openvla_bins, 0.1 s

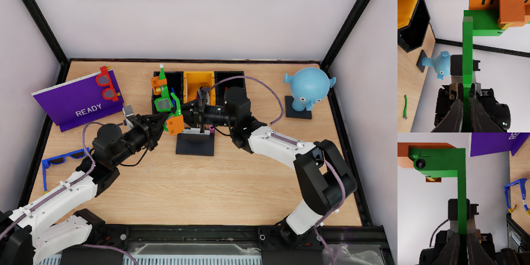R -68 -61 840, -98 -11 14, 4 61 79, 7. L -98 -44 829, 69 -58 42, -3 -61 -79, 7. Camera 964, 1 -50 -87

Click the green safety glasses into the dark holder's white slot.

127 130 127 128 126 126 0 128 128 128 128 128 128 0
